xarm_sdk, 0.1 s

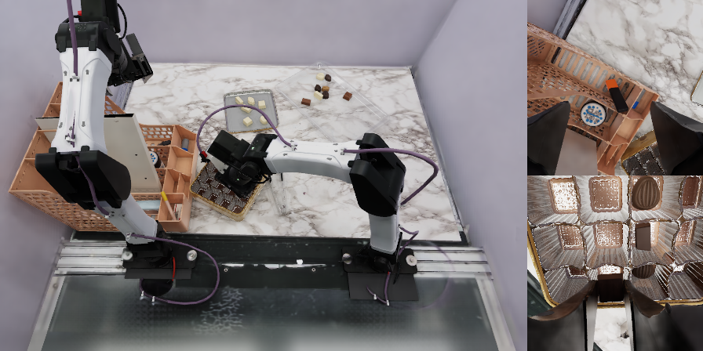R 181 85 72, 18 36 -92, 89 -46 0, 25. L 373 377 293, 55 33 -77, 52 -86 0, 86. Camera -189 15 839, 48 1 -88, 2 -100 0
right.set_servo_cartesian([180.6, 84.6, 72.0, -179.9, -23.6, 62.8])
right.set_gripper_position(245)
left.set_servo_cartesian([372.5, 376.7, 292.6, -179.7, -40.0, 31.0])
left.set_gripper_position(842)

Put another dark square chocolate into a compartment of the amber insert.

right.set_servo_cartesian([179.4, 84.2, 64.3, -179.9, -23.5, 63.8])
right.set_gripper_position(0)
left.set_servo_cartesian([372.6, 376.6, 292.4, -179.8, -39.9, 31.0])
